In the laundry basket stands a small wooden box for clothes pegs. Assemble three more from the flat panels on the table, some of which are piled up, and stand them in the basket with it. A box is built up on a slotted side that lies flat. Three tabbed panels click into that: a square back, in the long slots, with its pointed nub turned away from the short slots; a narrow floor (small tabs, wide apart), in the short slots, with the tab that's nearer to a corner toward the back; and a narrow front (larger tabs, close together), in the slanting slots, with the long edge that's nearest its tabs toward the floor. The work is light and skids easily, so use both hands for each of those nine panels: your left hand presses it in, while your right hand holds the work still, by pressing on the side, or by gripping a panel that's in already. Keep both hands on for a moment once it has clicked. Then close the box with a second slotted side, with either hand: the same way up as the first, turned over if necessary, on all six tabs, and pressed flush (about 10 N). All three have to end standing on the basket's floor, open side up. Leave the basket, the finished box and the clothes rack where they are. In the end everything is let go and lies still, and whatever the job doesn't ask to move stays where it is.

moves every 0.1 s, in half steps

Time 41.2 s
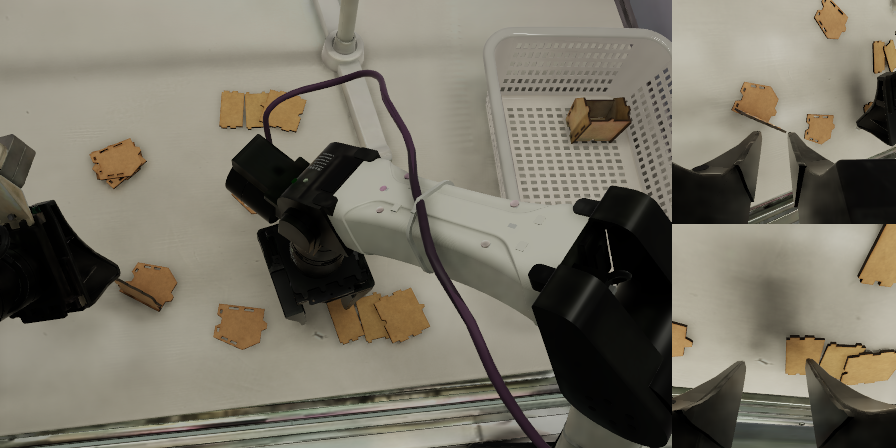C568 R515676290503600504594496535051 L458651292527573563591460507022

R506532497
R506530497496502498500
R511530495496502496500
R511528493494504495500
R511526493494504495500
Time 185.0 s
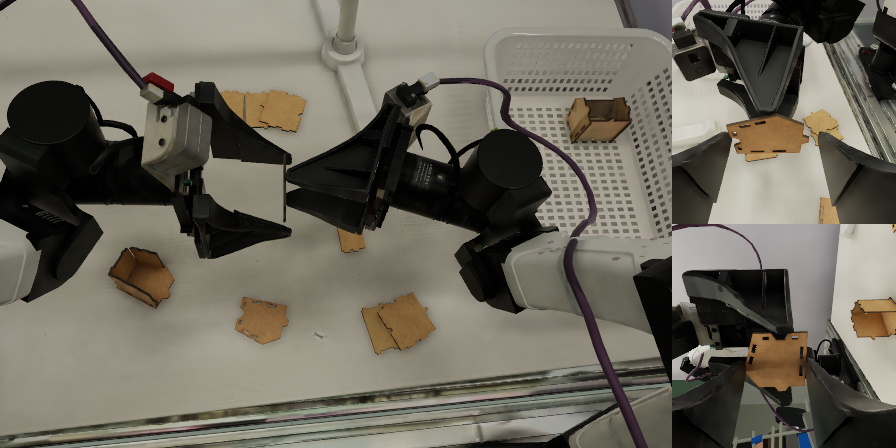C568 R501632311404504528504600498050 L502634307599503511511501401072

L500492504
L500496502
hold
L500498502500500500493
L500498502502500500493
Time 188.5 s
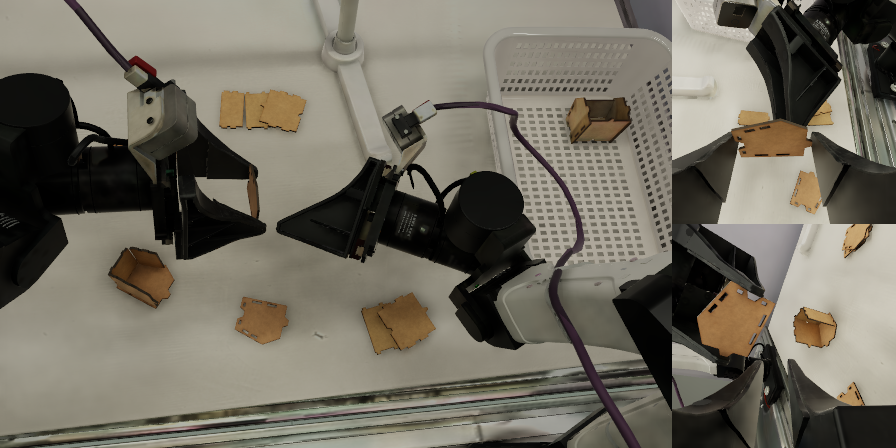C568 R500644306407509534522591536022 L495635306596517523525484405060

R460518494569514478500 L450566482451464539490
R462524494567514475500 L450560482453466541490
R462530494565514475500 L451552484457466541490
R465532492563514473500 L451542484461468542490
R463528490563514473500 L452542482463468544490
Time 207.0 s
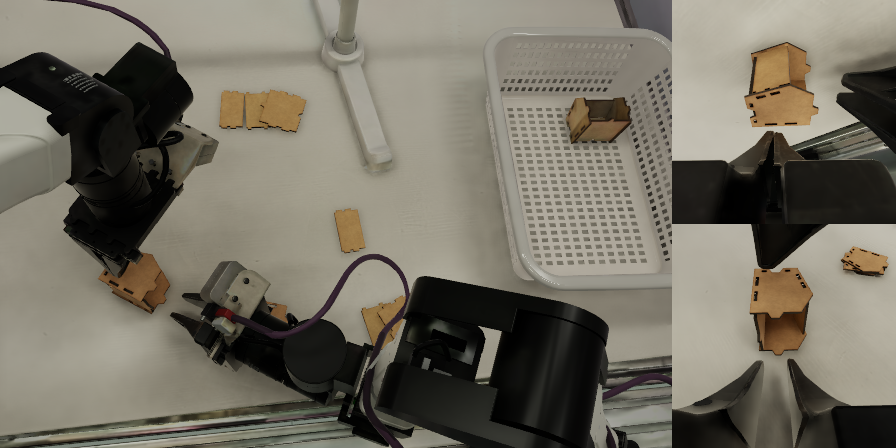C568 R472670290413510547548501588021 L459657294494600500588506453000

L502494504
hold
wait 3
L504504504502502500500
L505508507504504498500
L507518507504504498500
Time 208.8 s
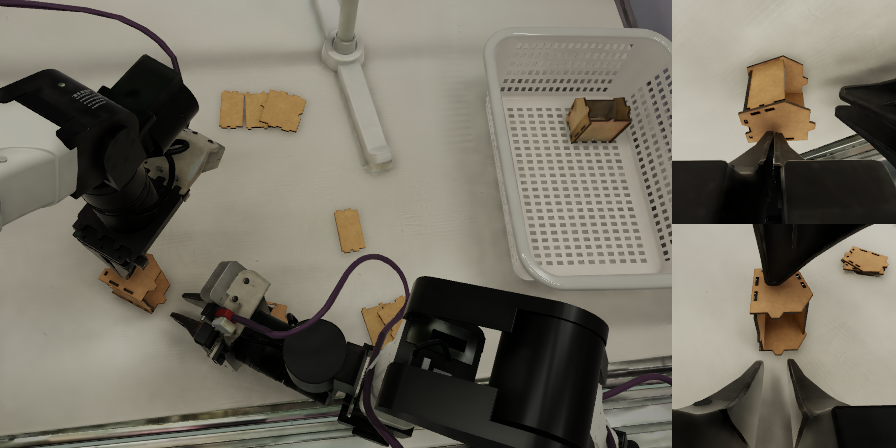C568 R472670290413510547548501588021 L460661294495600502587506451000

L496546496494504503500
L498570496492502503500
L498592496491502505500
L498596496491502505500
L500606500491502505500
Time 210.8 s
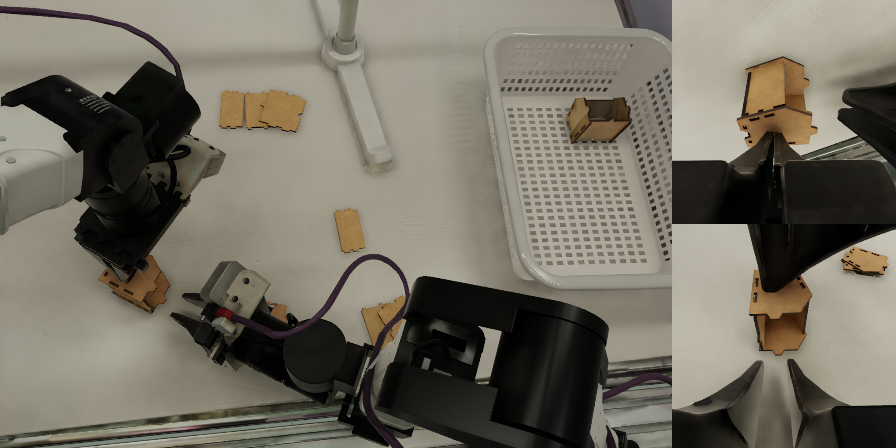C568 R472670290413510547548501588021 L460663294493600499587506451000

L528612553494500503500
L513612526
L498612500511500493500
L498612500513500493500
L485612474506500497500
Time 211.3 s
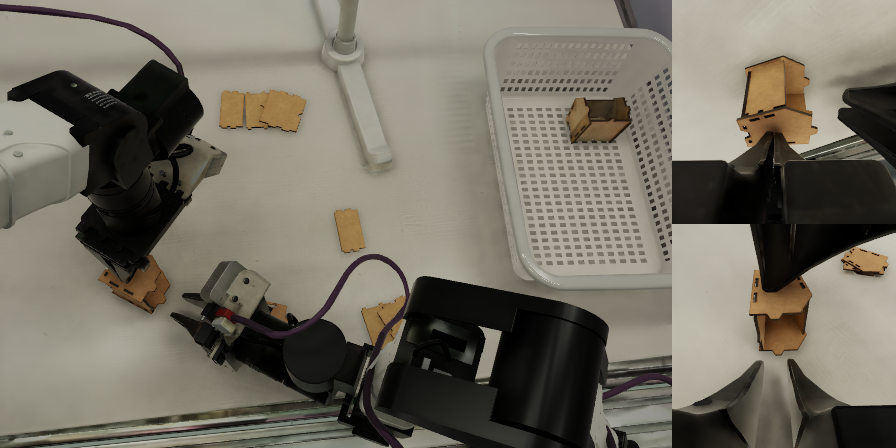C568 R472670290413510547548501588021 L460663294493600500587506451000

L472612449
L472612449494500503500
L487614476485500508500
L502614502476502513500
L500614502474500513500
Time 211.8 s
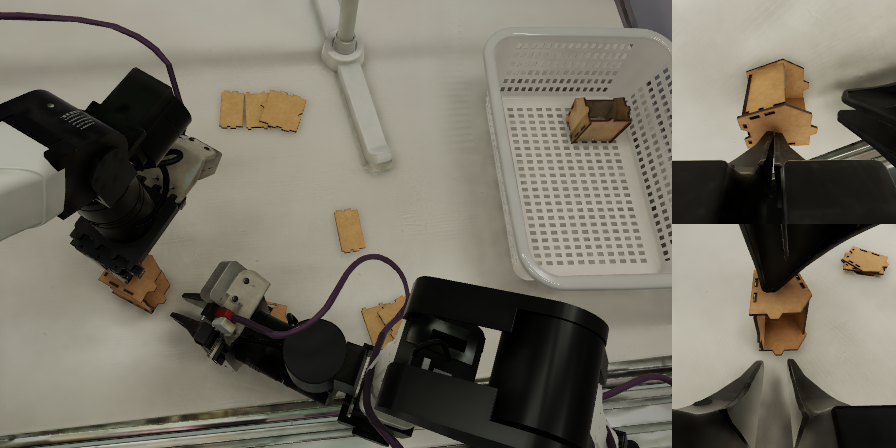C568 R472670290413510547548501588021 L460663294496600505587506451000

L515614528479500510500
L528612553489500505500
L528612553494500503500
L513612526
L498612500511500493500
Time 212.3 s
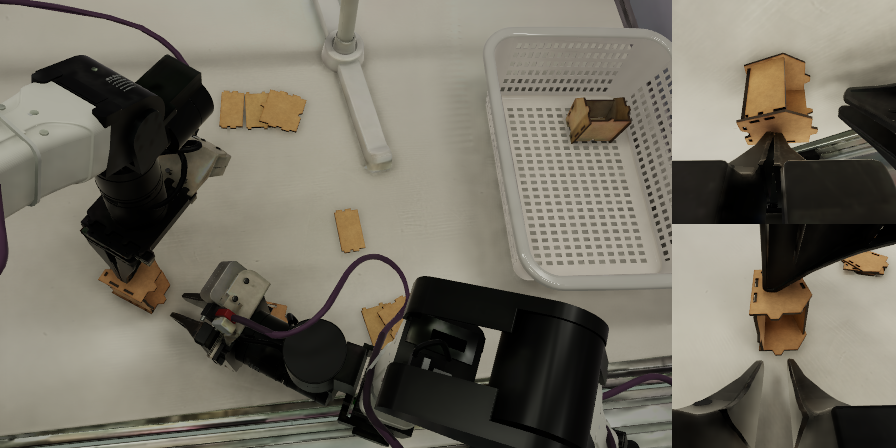C568 R472670290413510547548501588021 L460663294490599494587506450000

L498612500513500493500
L485612474506500497500
L472612449
L472612449494500503500
L487614476485500506500
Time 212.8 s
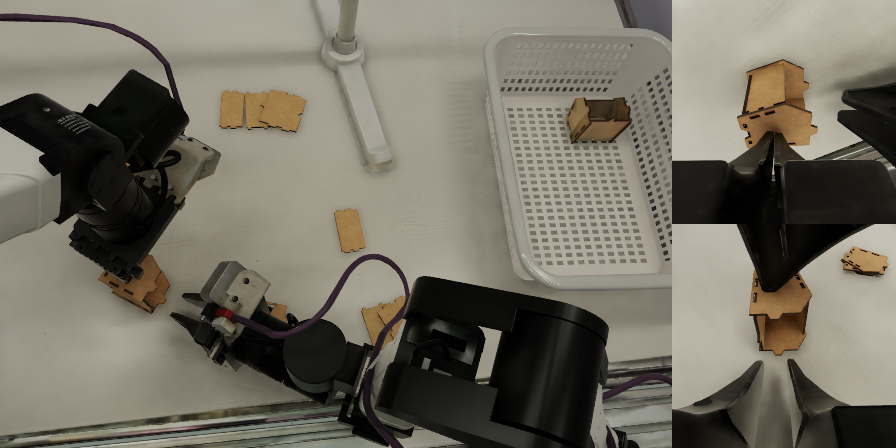C568 R472670290413510547548501588021 L460663294498600509587506451000

L502614504477500511500
L500614502476500513500
L500602502481500512500
L500590502489500505500
L500554502494500503500
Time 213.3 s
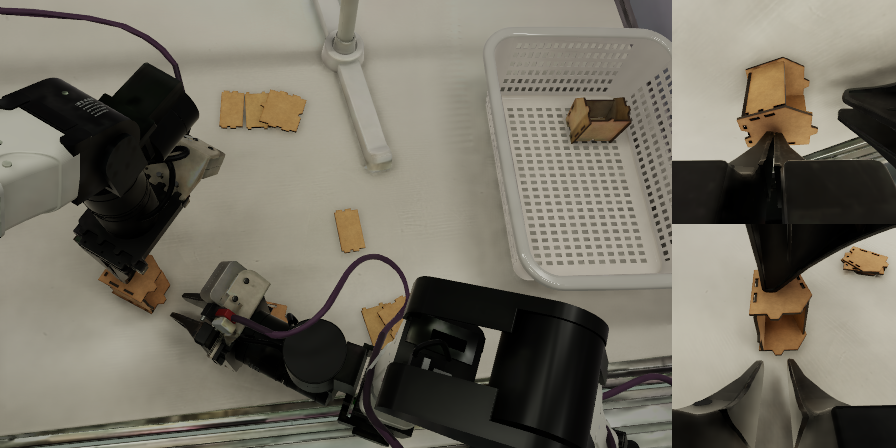C568 R472670290413510547548501588021 L460663294495600502587506451000

L500520504496500502500
L500490504
L498464502498500502500
L498460500
L498458500
L496470496
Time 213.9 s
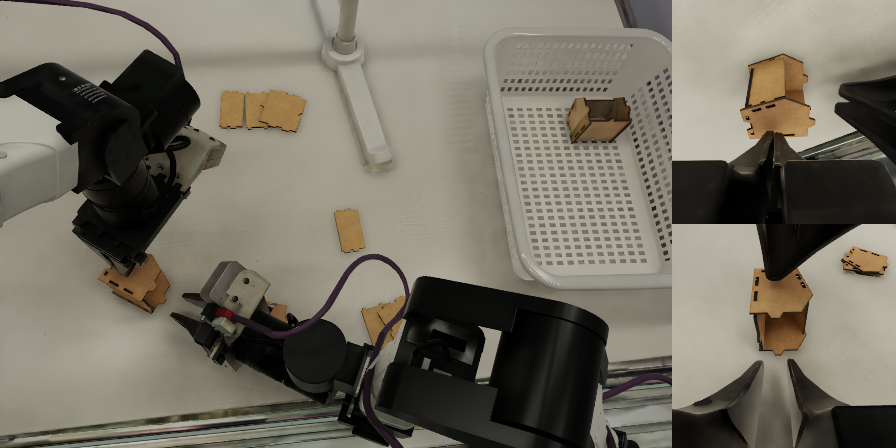C568 R472670290413510547548501588021 L460659295494600502587506451000

L496478496
L496484498
L498484500
L500484502
L500484502
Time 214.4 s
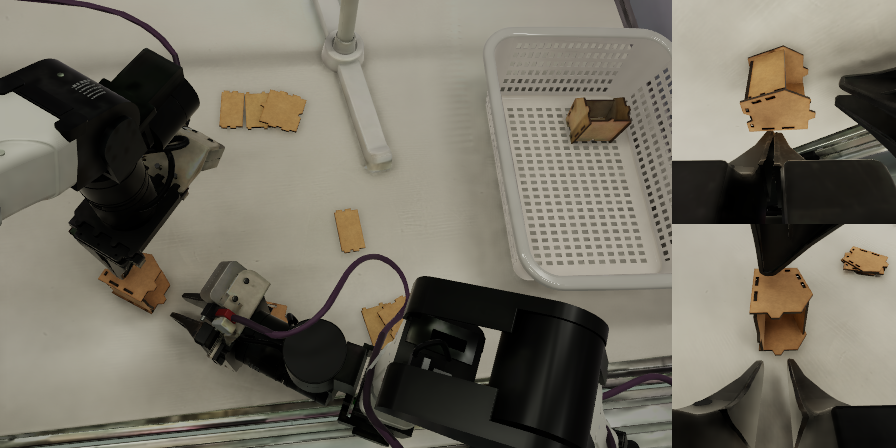C568 R472670290413510547548501588021 L460659294493600500587506451000

L502486502
L500492502
L498496500
hold
hold
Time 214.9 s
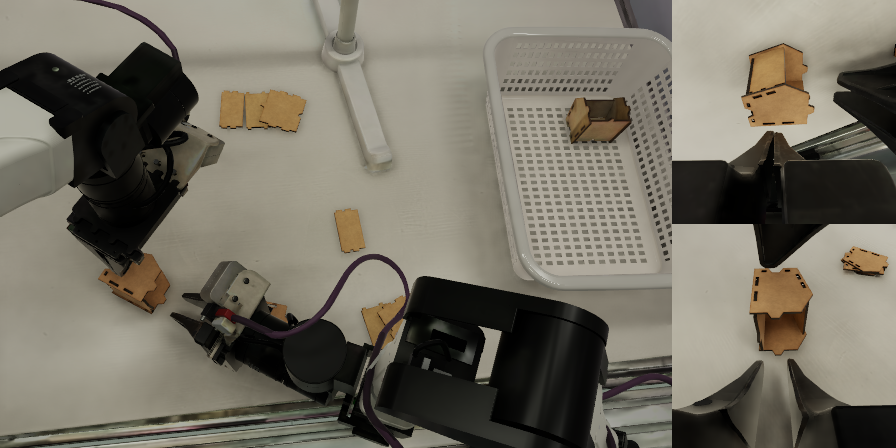C568 R472670290413510547548501588021 L460657294494600501587506450000

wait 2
R496502500
R494502499502502500500
R484510496
R476516495
R464524494500500500500
R458526495500500498500
R454520501
R453516507
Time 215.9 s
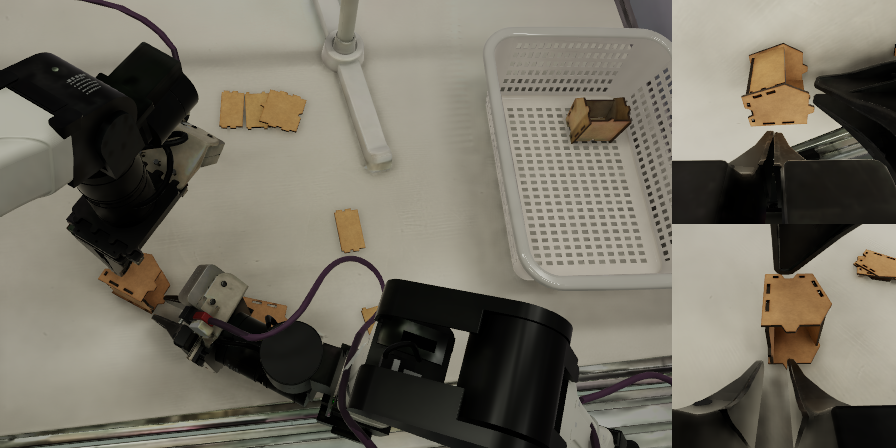C568 R465672290412509547547501588021 L460657294494600501587506450000

R461516510
R469518511500502496500
R481520506
R487520505
R494520501498502496494
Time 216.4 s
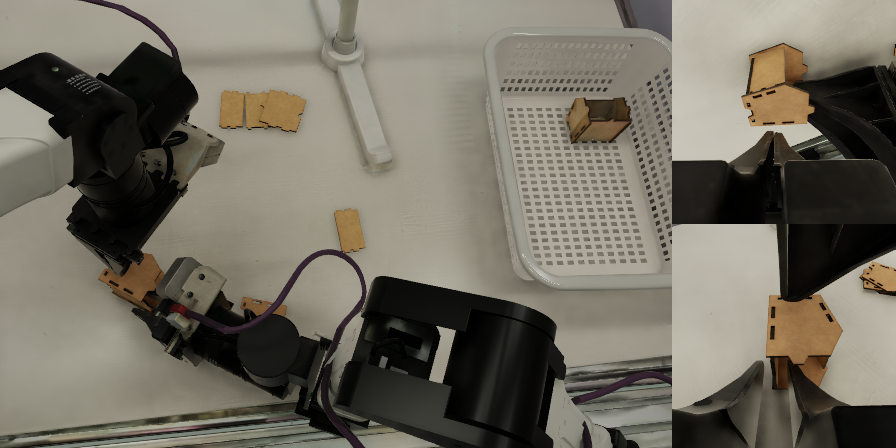C568 R461671291412508547547501588020 L460657294494600501587506450000

R496518502498502496494
R496516502498502496490
R496516502500502496494
R496516502500502496494
R496514502
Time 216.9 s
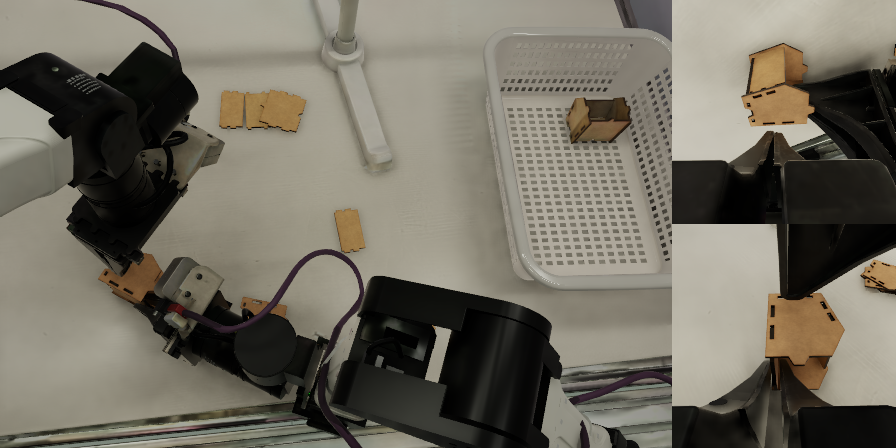C568 R460673291412508547547501588007 L460657294494600501587506450000

R498510500
R498504500
R498500498500500500495
R498498498500498500495
hold
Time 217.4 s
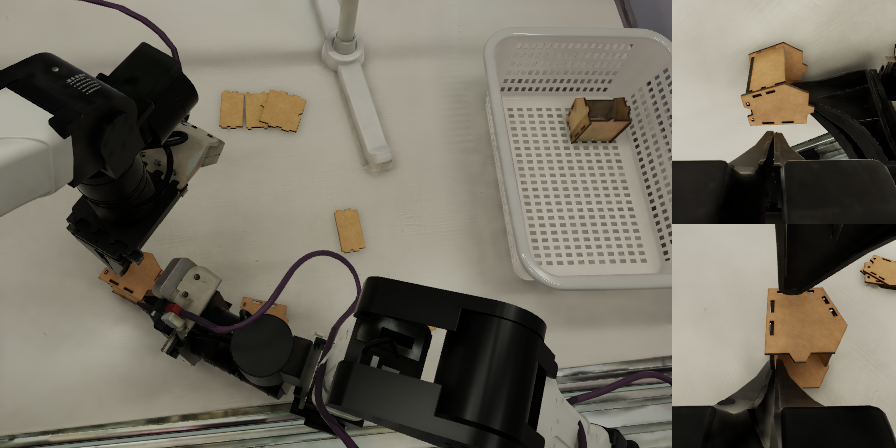C568 R460674292413509548548500588002 L460657294494600501587506450000

hold
L498498498
R500498498500500498499 L498494496498500502500
R498494496 L495488491
R497490494500502498499 L493482489
R490486481 L488482479500502500500
R483486468498504500499 L483482470
R477484453 L475490457
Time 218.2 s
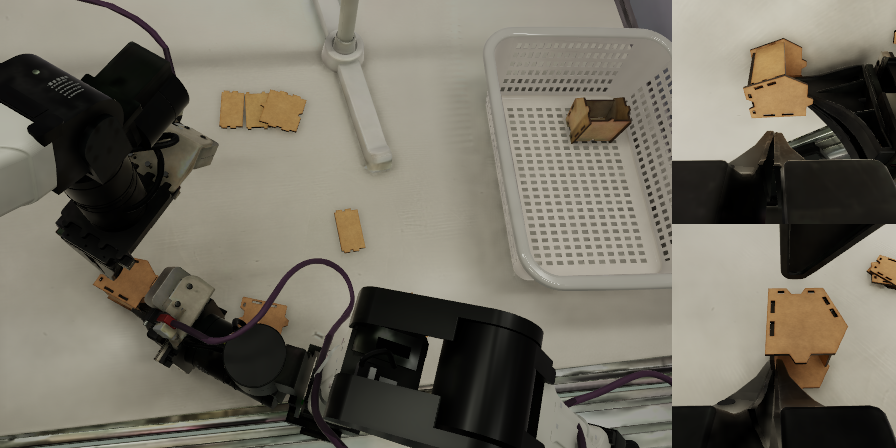C568 R459674288413510548548499588002 L458654292494600502586506450000

R472484447498502502499 L466500446498502500500
R475486453498502502499 L469512450
R478488463498502504499 L476516461
R488494485498502504499 L485518476
R494500497497504506499 L491520487
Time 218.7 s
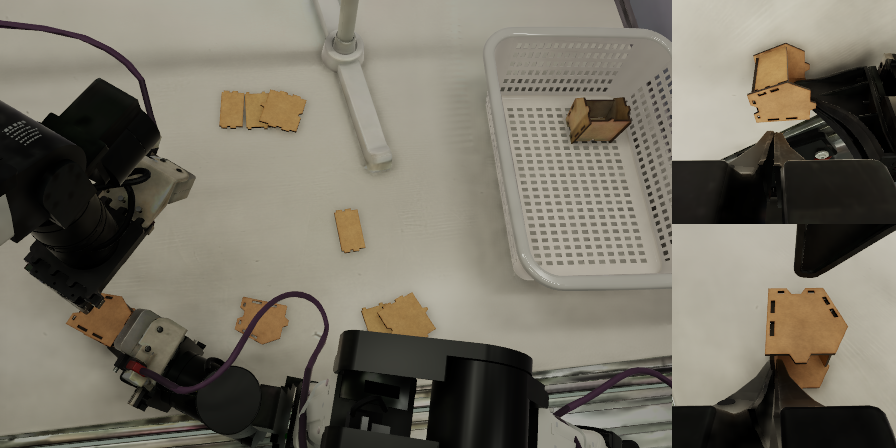C568 R454673279411510545545498589002 L453654283494600501586506449000

R497502506498504504499 L496516496
R499502506498504504499 L500512502
R499500506496504504499 L501510506
R501500506496504504499 L501508506
R501500506496504504499 L502508504
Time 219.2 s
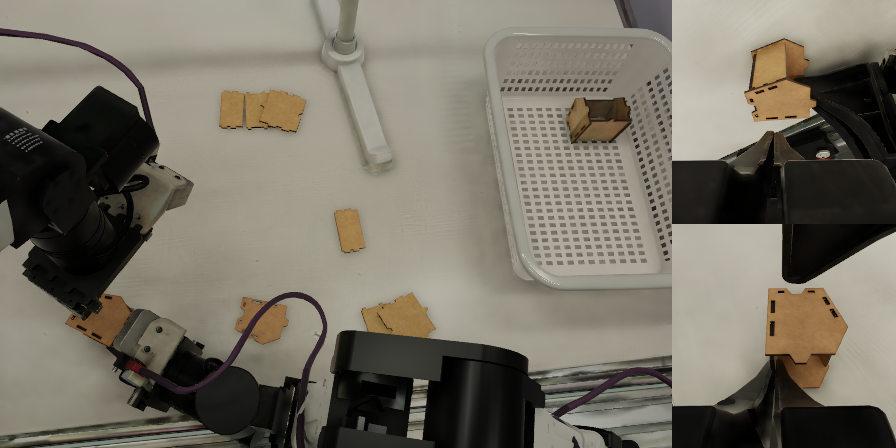C568 R454674279412510546546499589002 L453655282493600500586506449000

R502500504498504504499 L502508504
R502500504498504504519 L502506504
R502498504498504502519 L502504504
R500498504500502502517 L502502504
R498494502
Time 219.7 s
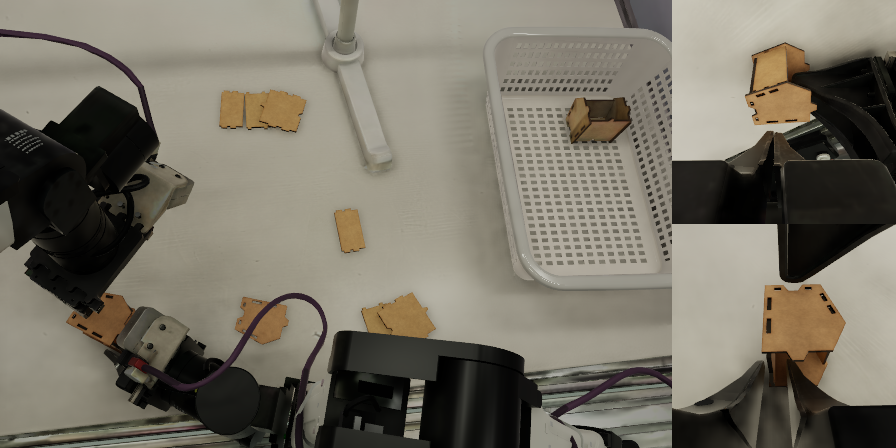C568 R454674280412510547547500588020 L453656283494600501586506449000

R498494500
R498494500
R498494500
R498496500
hold
hold
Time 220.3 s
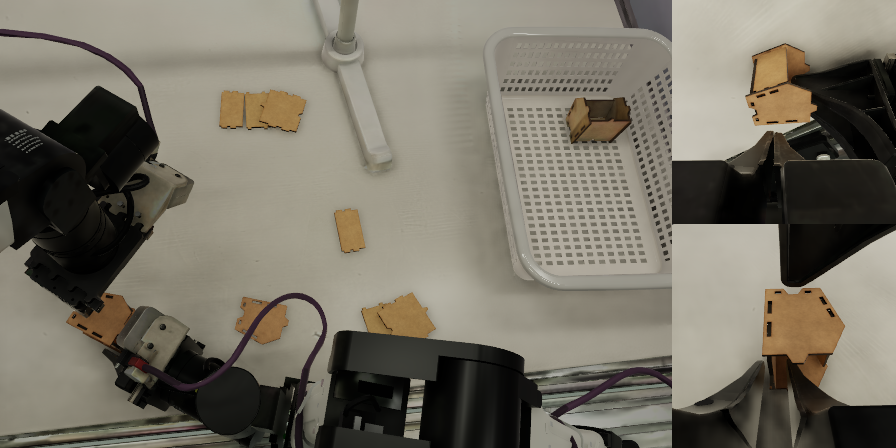C568 R454674280412509547547500588020 L453656283494600501586506449000

hold
R502498500
R502496500500500500500
R515494494500500502500
R525490489
R538492484
R542492483
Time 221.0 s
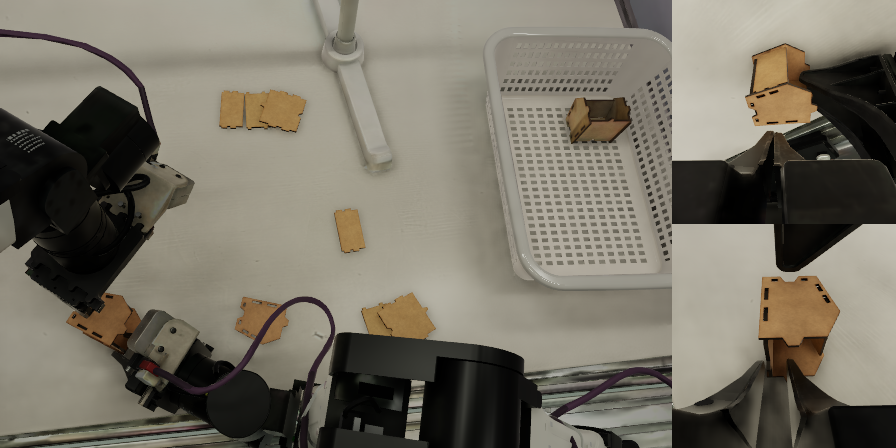C568 R457675279412510547547500588020 L453656283494600501586506449000

R536480482500500502500
R526470487
R521466490
R519462494
R521464494500500504500
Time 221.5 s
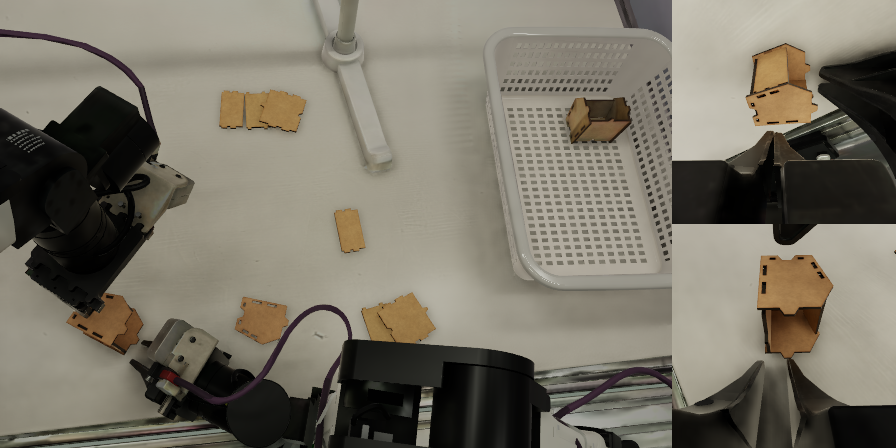C568 R462675277413511547547500588020 L453656283494600501586506449000

R519464494
R517464496
R516470498
R514478498
R512480497
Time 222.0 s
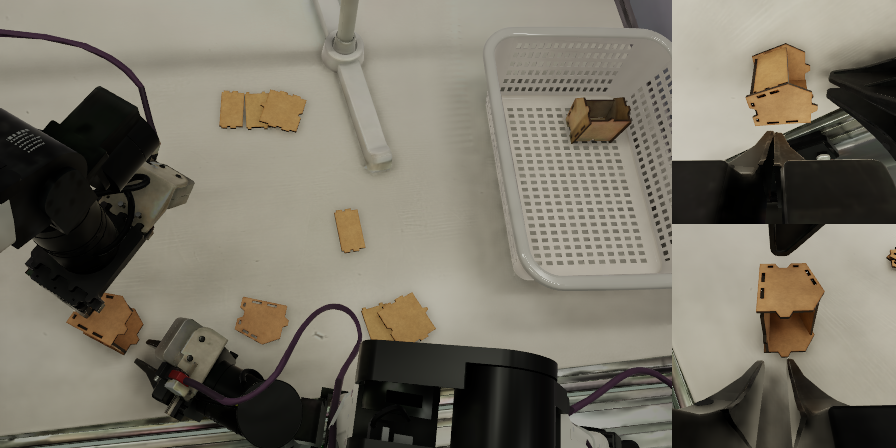C568 R463672277412510547547500588020 L453656283494600501586506449000

R508482497
R508482497
R508484497
R508484497
R506486499
R504494498
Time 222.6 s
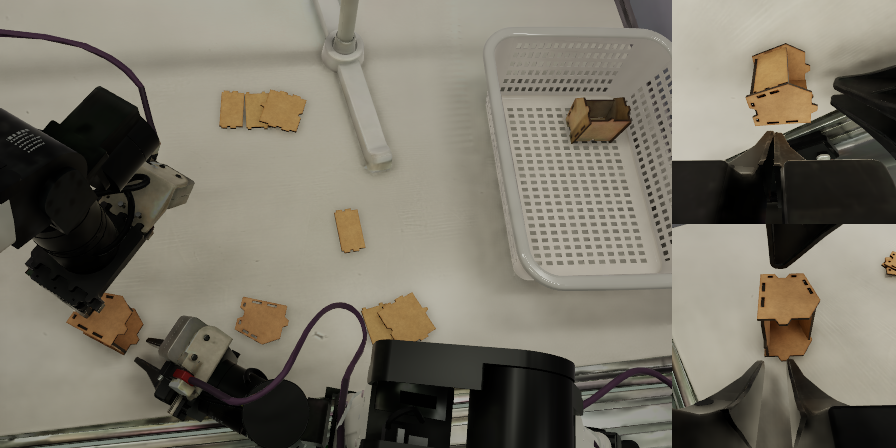C568 R464669277412508547547501588020 L453656283494600501586506449000

R504504498
R504510498
R502508498
R500504500
hold
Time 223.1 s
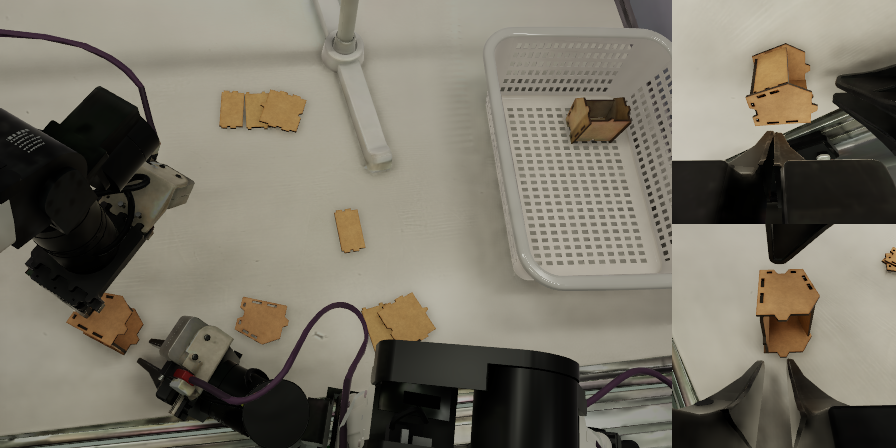C568 R464670277412510547548501588020 L453656283494600501586506449000

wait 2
L502502502
L504506502502502500500
L504512502
L506518503504504498500
L506528503504506498500
L506536501502506500500
L504536498
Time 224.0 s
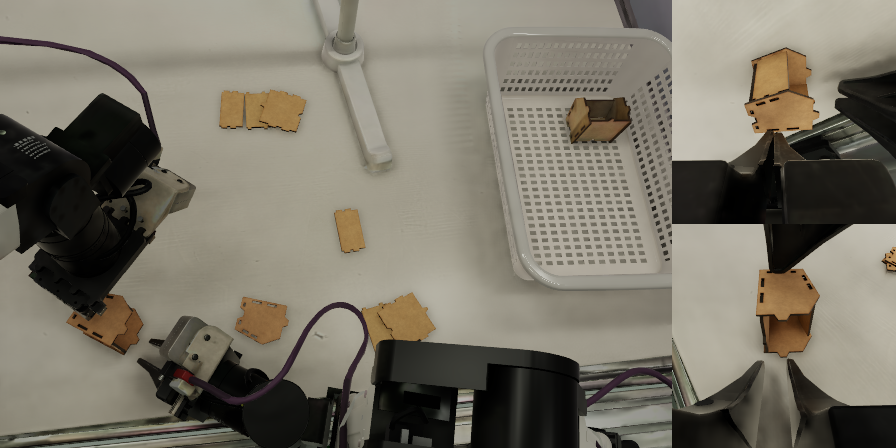C568 R464670277412510547548501588020 L453659283494600501585506448000

L504534498
L502528496502504500500
L502522496
L504516500
L504512500
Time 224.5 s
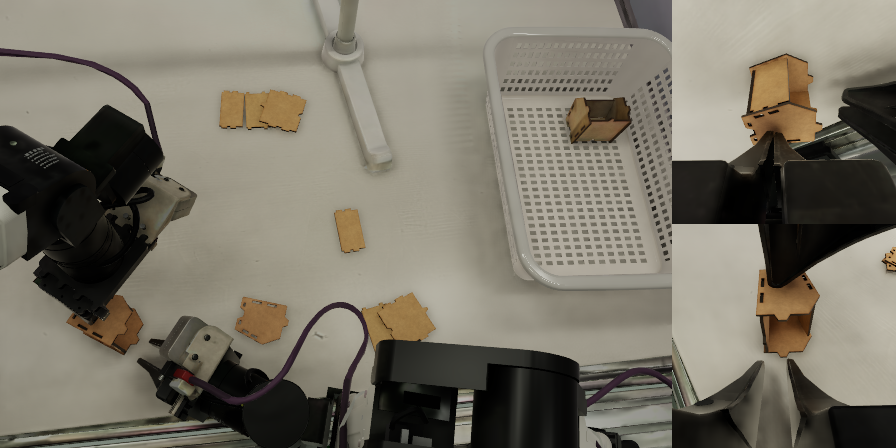C568 R464670277412510547548501588020 L453662282494600501585506448000

L504522500
L504534498500504500500
L506562497
L506590499496504500500
L506590499
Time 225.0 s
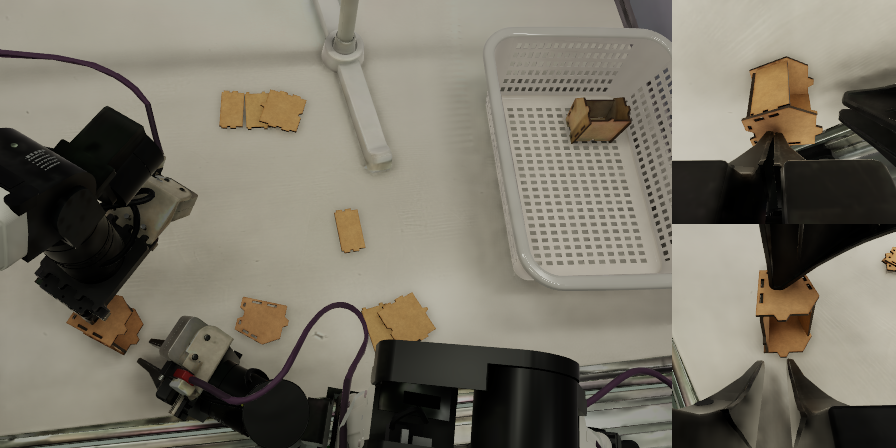C568 R464670277412510547548501588020 L453663282494600501585506448000

L510594501
L510606503
L525606529
L540606555
L540604555
L523604527509502493500
L510604501519502488500
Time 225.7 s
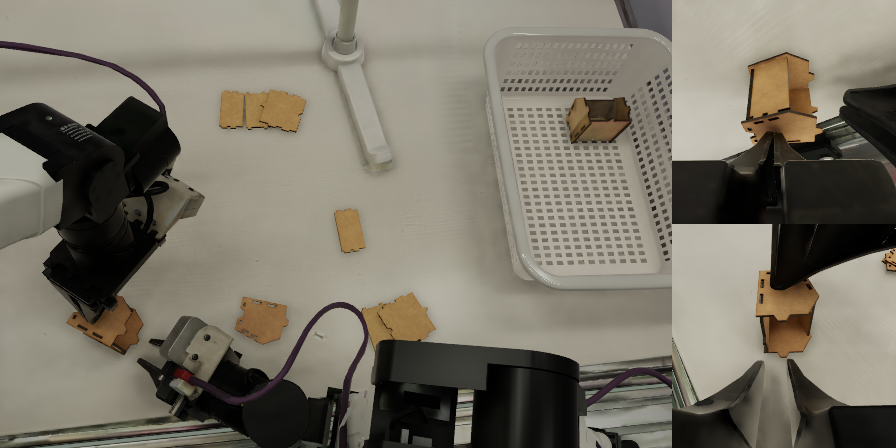C568 R464670277412510547548501588020 L453663282489599492585505447000

L510604501522502486500
L496604477515502490500
L482604450507502495500
L481604452
L496606477494502501500
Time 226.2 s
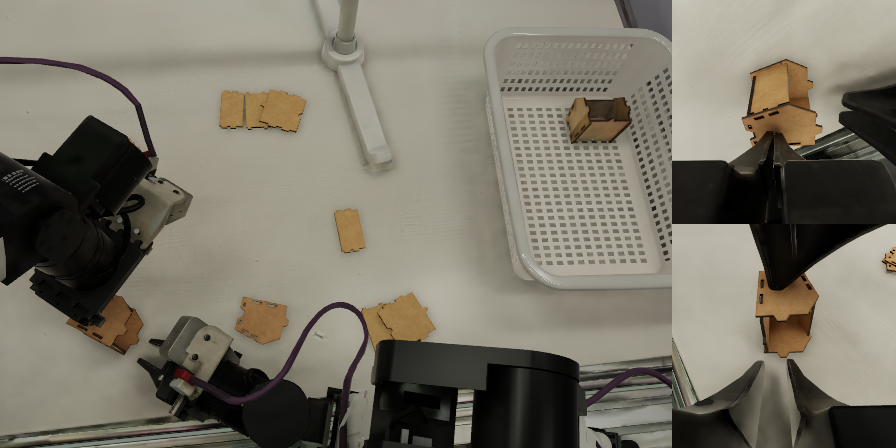C568 R464670277412510547548501588020 L452663282498600508585506448000

L511606505485502508500
L512606503483502508500
L525606529487502505500
L540606555
L540604555
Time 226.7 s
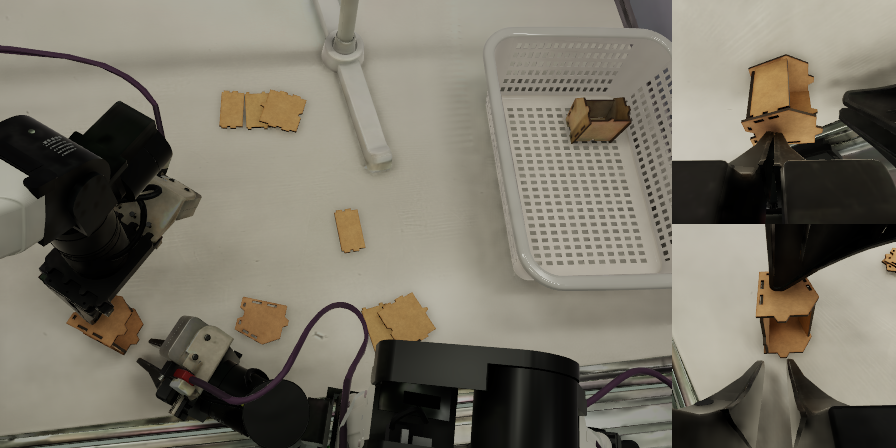C568 R464670277412510547548501588020 L453663282490599494585505447000

L523604527509502493500
L510604501519502488500
L510604501522502486500
L496604477515502490500
L481604452507502495500
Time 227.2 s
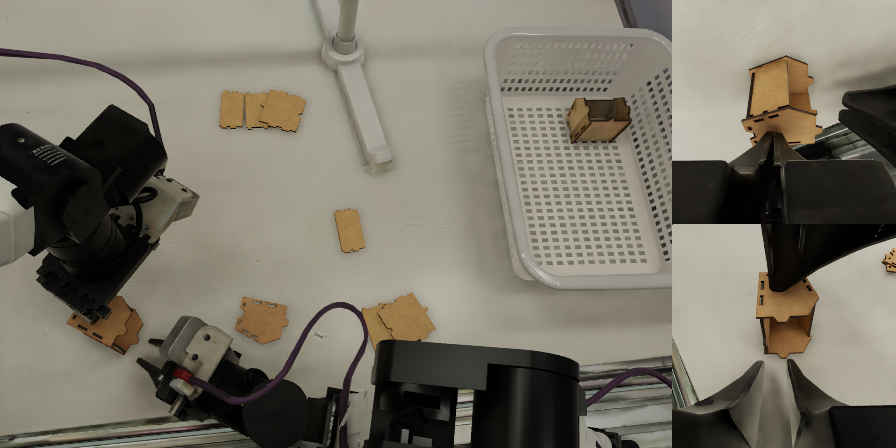C568 R464670277412510547548501588020 L453663282494600501585506447000

L481604452
L496606477
L511606505485502506500
L512606503483502508500
L525606529487502505500
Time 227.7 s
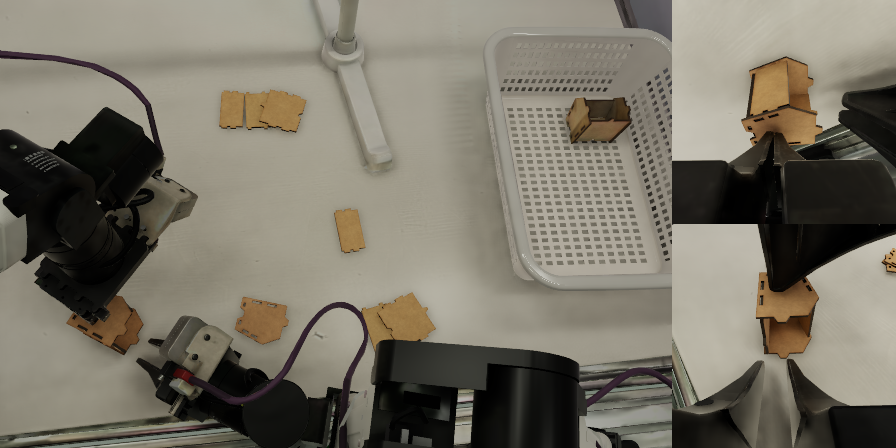C568 R464670277412510547547501588020 L453663282494600500585506447000

L540604555
L540604555
L525604527511502493500
L510604501520502486500
L510604501522502486500
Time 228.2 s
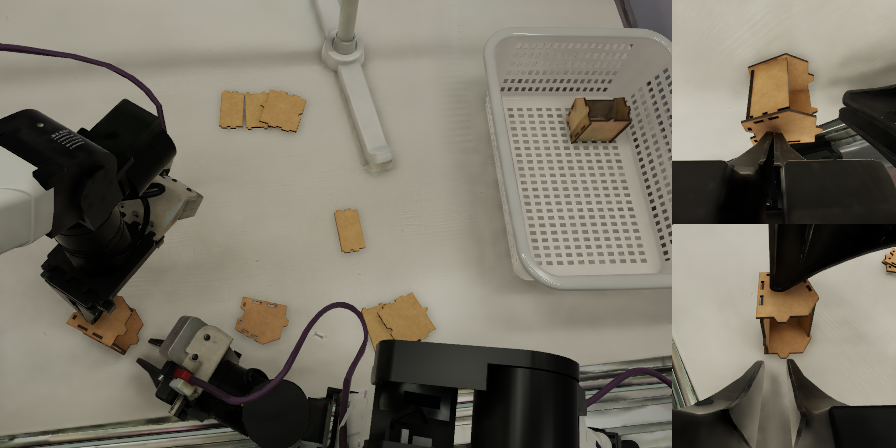C568 R464670277412510547547501588020 L453663282491599496585505447000

L496604477515502490500
L481604452507502495500
L481604452
L496604477
L511606505485502506500
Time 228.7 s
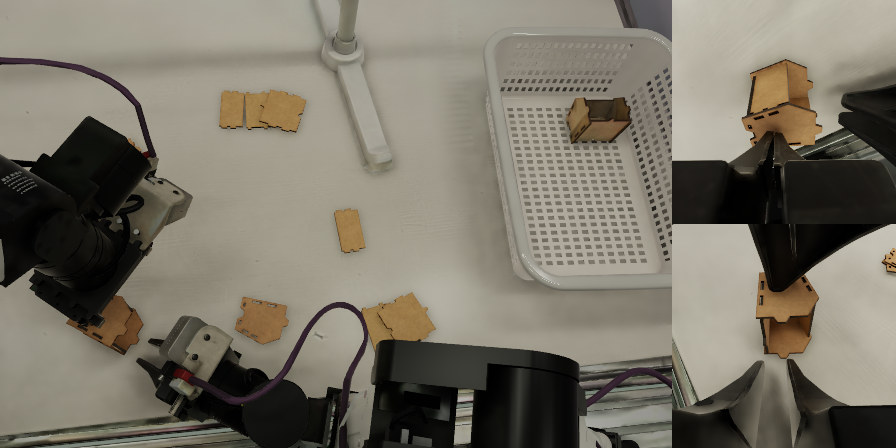C568 R464670277412510547547501588020 L452663282498600508585506448000

L512606503483502508500
L510594503487502507500
L510582501
L508546503
L508512503502502498500
L506484501
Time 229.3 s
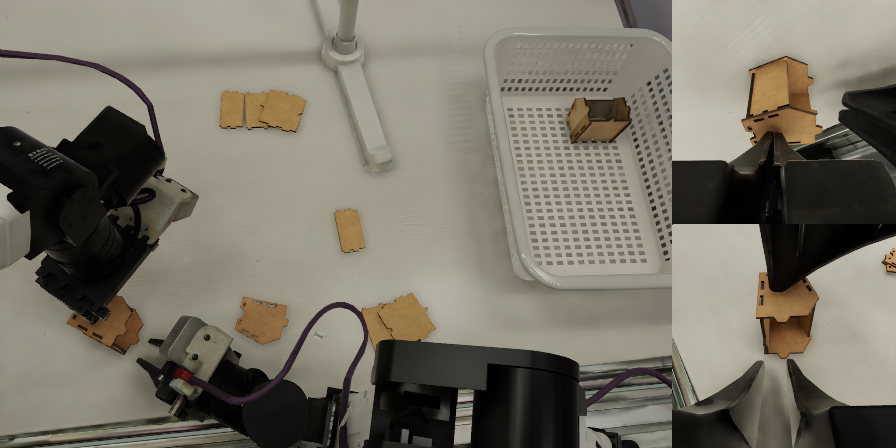C568 R464670277412510547547501588020 L453663282494600500585506447000

L504460498502502500500
L504458498
L502458496
L503472494
L501482492
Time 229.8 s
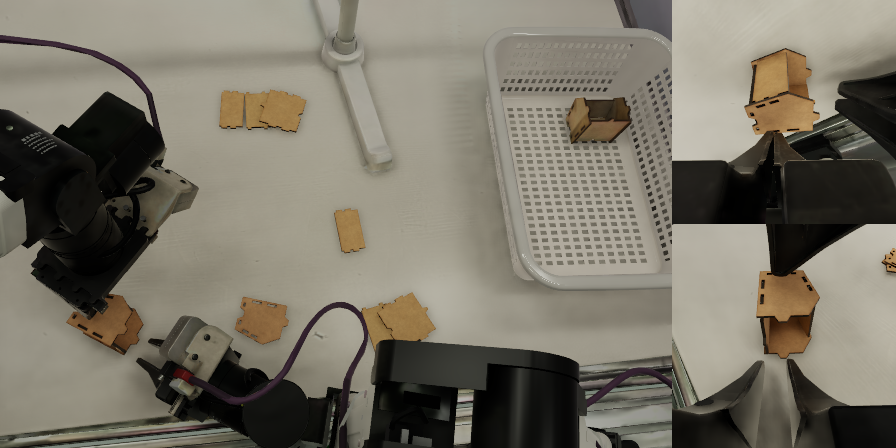C568 R464670277412510547547501588020 L453659283493600499585505447000

L502486496
L504486498506502499500
L506486501506502499500
L506488503506502499500
L502492502
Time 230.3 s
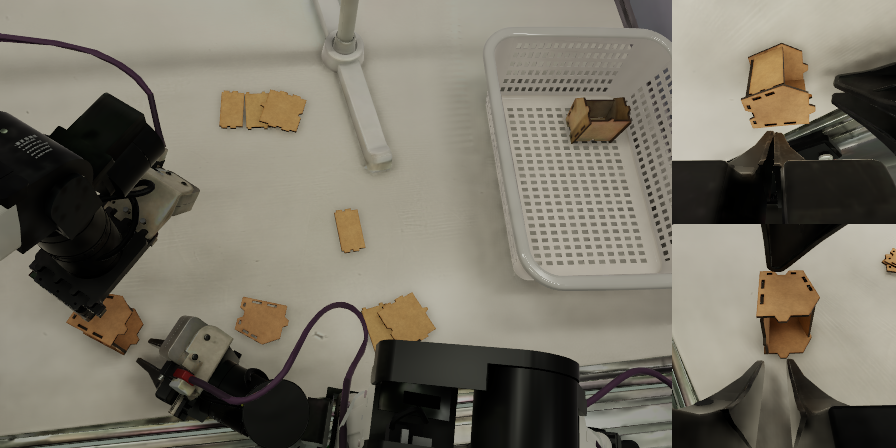C568 R464670277412510547547501588020 L453657282494600501584506446000

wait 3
L502504504
L503508506502500498500
L503518506502502498500
L504528504
L502536502
L498544496
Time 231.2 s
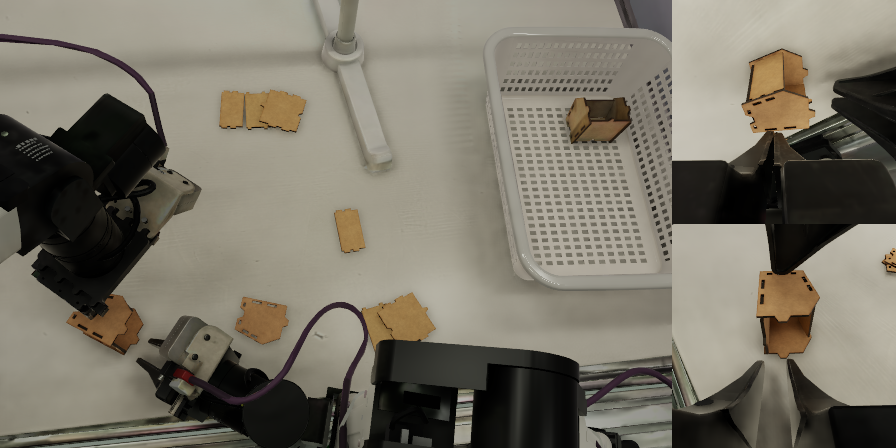C568 R464670277412510547547501588020 L454658283494600502584506446000

L499540494498502502500
L498534496
L500526498
L498524498
L496522496
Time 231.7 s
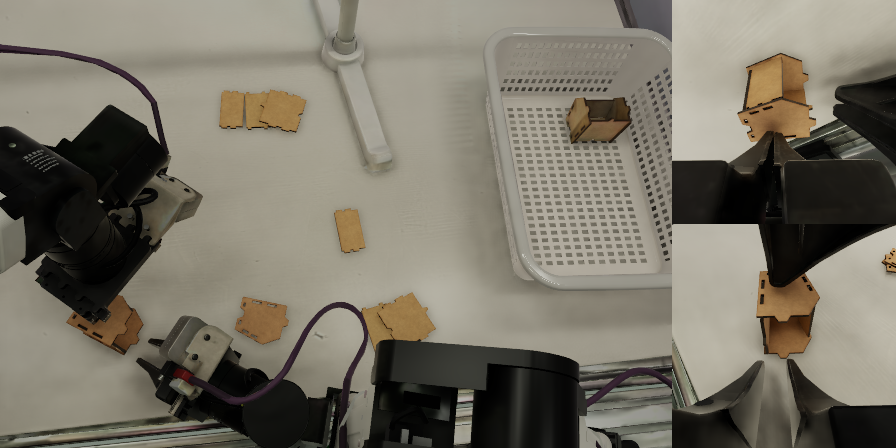C568 R464670277412510547547501588020 L454661282495600502584506445000

L498522496
L498532496
L498544496496502502500
L500570496494502501500
L504590500494502499500
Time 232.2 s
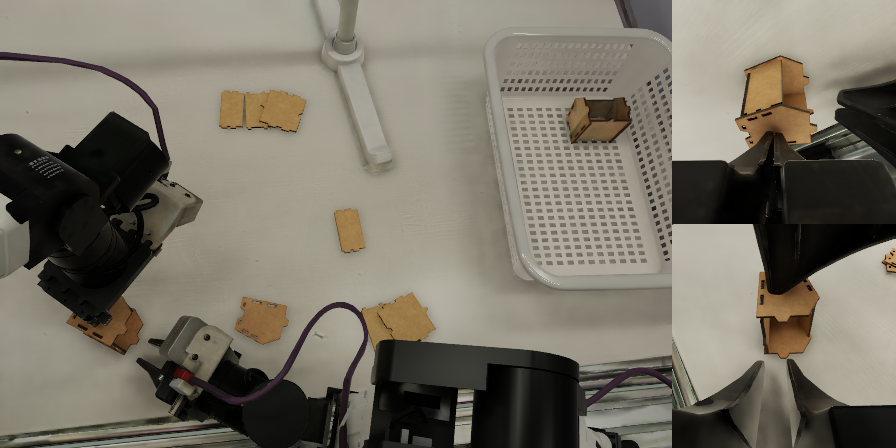C568 R464670277412510547547501588020 L453663282494600502584506445000

L502588500
L506594505
L505604507
L521604532
L536604558
L521604531
